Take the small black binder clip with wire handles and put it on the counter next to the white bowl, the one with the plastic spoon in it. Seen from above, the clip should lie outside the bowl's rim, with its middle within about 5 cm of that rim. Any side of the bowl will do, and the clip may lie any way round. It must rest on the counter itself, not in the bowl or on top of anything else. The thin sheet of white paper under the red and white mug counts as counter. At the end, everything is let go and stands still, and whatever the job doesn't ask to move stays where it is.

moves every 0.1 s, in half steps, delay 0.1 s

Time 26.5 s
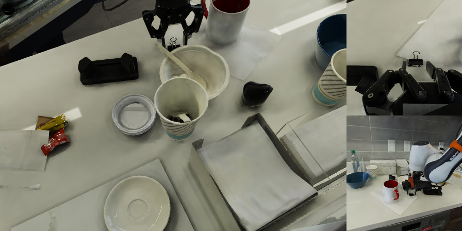C563 R499633368502598482599501517049e417491412

hold
hold
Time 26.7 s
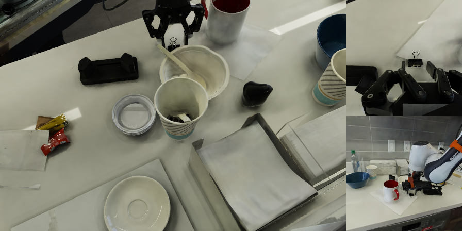C563 R500633368502598482599501517049e417491412

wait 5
R499484502
R498468506
R498436511
R492406516
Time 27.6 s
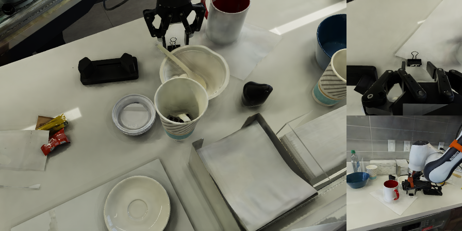C563 R501631368503598481599500517049e416491413

R488374519
R484356521
